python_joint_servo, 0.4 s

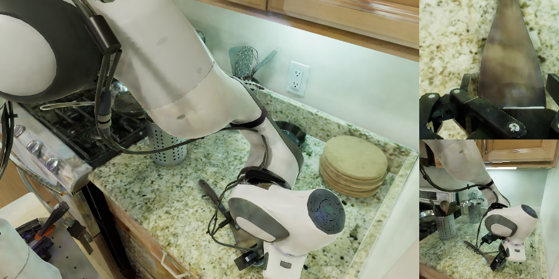R joints -28 32 -15 -120 39 135 33, 421 -317 9, 10 33 -94, 96 -27 0, 88. Camera 77 -473 706, 55 50 -67, 67 -74 0
arm.servo_j([-0.485, 0.563, -0.256, -2.098, 0.680, 2.357, 0.578])
arm.gripper.move(0.088)

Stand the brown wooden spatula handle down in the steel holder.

arm.servo_j([-0.481, 0.563, -0.258, -2.098, 0.681, 2.357, 0.578])
arm.gripper.move(0.084)
